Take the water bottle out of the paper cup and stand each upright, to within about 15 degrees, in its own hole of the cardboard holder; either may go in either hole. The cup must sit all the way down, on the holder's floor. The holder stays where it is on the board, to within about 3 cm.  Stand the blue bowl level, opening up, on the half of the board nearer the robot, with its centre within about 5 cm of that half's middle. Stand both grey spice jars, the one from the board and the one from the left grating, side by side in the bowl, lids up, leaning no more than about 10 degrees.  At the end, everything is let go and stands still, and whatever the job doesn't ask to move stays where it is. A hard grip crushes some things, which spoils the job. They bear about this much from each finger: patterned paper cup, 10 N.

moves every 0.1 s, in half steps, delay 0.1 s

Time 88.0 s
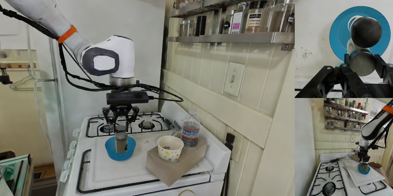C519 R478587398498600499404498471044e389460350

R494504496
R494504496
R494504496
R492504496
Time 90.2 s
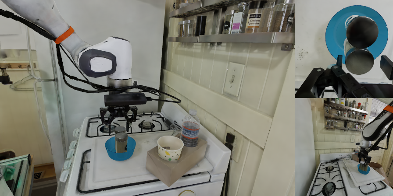C519 R476588398498600500405498470065e388460350

R510496498
R510496500
R508496502
R508496502
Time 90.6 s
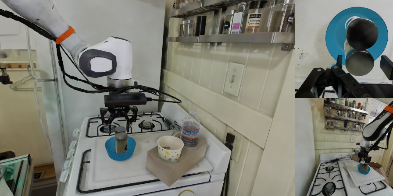C519 R476588398498600500405498470065e388460349

R506498502
R506498502
R504470500
R502442500
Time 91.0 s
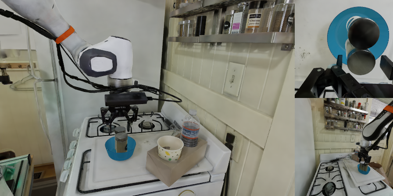C519 R477587398499600500405499470065e387460349

R500402498
R496372496
R494370494
R492380492
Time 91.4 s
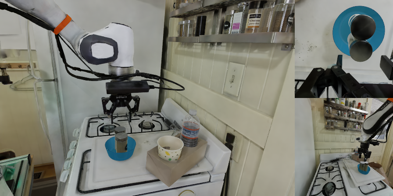C519 R478575399500600501405500470065e382460346

R492424490
R492464490
R494494490
R496506490
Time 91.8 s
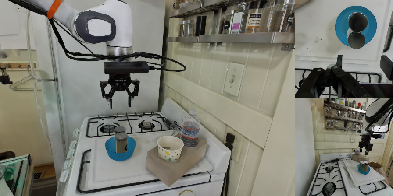C519 R478562399501600502405502470065e376460342

R498508492
R498508492
R500508492
R502506496
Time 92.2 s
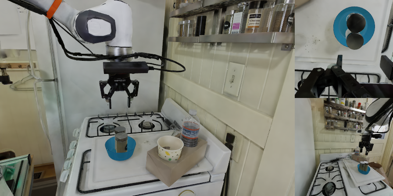C519 R477562398500600501405500470065e376460342

R502504498
hold
hold
R502496502
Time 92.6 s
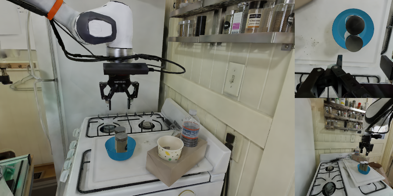C519 R477563398499600500404499471065e377460343

R502496502
hold
hold
hold
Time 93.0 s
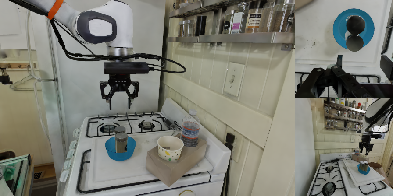C519 R477562398499600500404499471065e377460343

hold
hold
hold
hold
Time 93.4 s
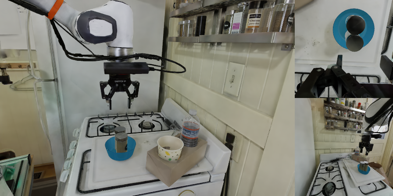C519 R477563398499600500404499471065e377460343

hold
hold
hold
hold
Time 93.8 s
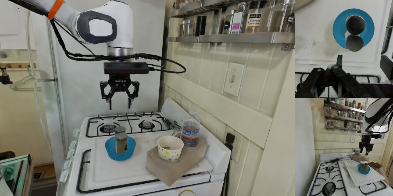C519 R477563398499600500404499471065e377460343

hold
hold
hold
hold
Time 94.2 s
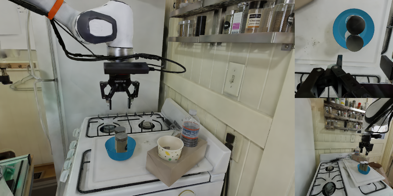C519 R477563398499600500404499471065e377460343

done
